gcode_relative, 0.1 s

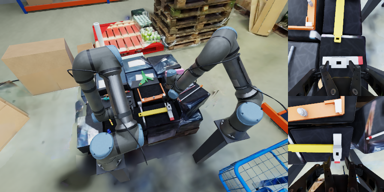R 392 -128 85, -30 1 -95, -2 -100 -1, 52. L 381 251 58, 2 -26 -96, -100 -8 0, 72. Camera -264 245 1146, 59 -12 -79, -22 -98 -1

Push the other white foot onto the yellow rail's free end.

T2 G91 G1 X0.0 Y-0.6 Z-2.5 A0.0 B0.0 C0.0 S71.8
